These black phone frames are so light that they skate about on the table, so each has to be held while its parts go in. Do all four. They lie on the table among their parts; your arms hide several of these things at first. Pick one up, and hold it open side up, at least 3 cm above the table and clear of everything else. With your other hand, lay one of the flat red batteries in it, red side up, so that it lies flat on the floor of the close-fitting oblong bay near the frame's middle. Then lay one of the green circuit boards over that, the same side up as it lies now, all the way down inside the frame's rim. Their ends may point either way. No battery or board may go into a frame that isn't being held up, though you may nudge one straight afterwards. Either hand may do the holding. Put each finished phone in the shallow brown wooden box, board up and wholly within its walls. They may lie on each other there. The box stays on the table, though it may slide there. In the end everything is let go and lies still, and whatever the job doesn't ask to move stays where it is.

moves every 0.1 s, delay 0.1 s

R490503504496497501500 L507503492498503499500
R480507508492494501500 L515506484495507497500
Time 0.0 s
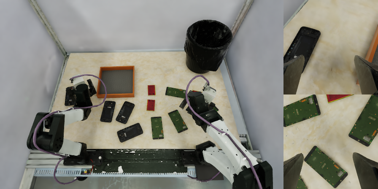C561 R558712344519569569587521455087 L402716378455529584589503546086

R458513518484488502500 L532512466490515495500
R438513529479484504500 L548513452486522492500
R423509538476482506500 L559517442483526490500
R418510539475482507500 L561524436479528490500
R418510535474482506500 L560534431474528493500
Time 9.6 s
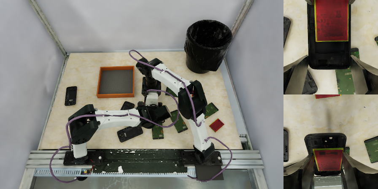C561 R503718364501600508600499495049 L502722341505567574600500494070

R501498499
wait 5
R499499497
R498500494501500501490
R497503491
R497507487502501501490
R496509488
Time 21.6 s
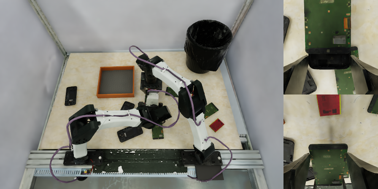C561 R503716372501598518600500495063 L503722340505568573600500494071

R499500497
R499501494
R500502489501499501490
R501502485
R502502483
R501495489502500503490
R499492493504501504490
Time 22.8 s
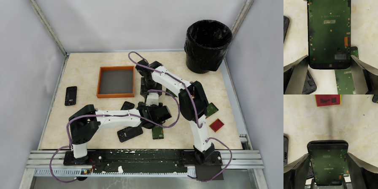C561 R503720365502599516600498496063 L503722340505568573600500494071

R500496497503500503490
R500495497502500502490
R500495497502500502490
R500495497502500502490
R501495497502500502490
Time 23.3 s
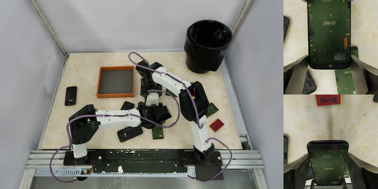C561 R503720365502599517600499496063 L503722340505568573600500494071

R501495498
R500496499
R499497501
hold
R500502499
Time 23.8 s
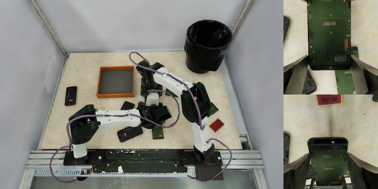C561 R503719365500598519600501496063 L503722340505568573600500494071

R501502499
hold
hold
hold
hold
R499500500
R499501501
hold
R499501501
R499501501
R499501501
R499501501
R499501501
R499501501
R499501501
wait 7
R498501502
R498501502
R497501502
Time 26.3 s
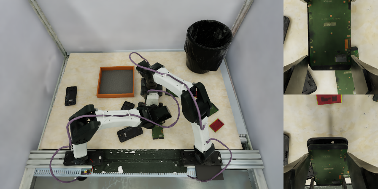C561 R503719365500598519600501496063 L503722340505568573600500494071

R498502502
R498502502
R499501501
R499501501500500500514
R499501500500500500513
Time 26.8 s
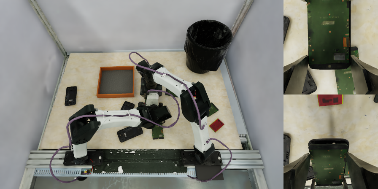C561 R503719365500598519600501496063 L503722340505568573600500494071

R499501500500500500511
hold
hold
hold
R500496503 L499501500
R501491506
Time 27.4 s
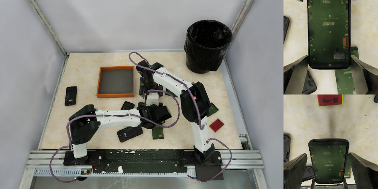C561 R503719365500598519600501496074 L503722340505568573600500494071

R515486509 L485500500
R531484508 L470501499
R543489502498500498500 L450500510
R549490500 L440494522
R536490494 L447489545501499496490
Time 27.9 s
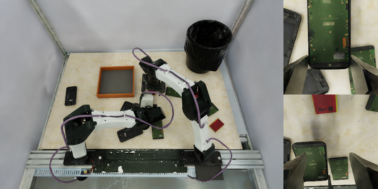C561 R508717370499598520600502493074 L492725341501568573600503495071

R521490491500497500500 L458491559500499495490
R509491493500496500500 L469496568499501496490
R506494492500496500500 L472501569498503497490
R507495492500497500500 L474502569498505498490
R507495492 L478503571498505497490
